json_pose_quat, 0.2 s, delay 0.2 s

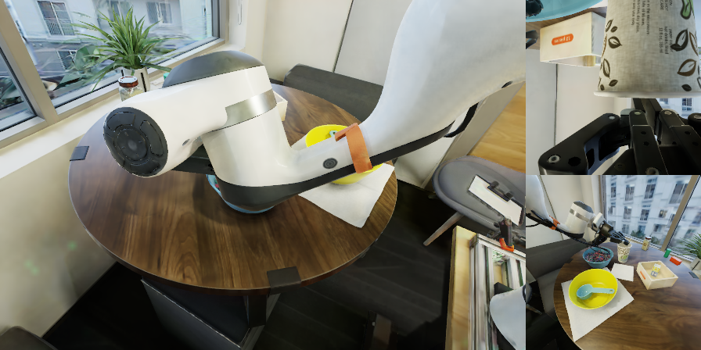R 758 98 128, 42 -84 -34, 89 45 0, 9. Camera 413 503 404, 34 -66 -67, -84 -53 9
{"arm": {"position": [0.758, 0.098, 0.128], "rotation": [0.486, 0.431, 0.698, -0.302], "gripper": 0.009}}

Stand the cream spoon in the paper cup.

{"arm": {"gripper": 0.032}}
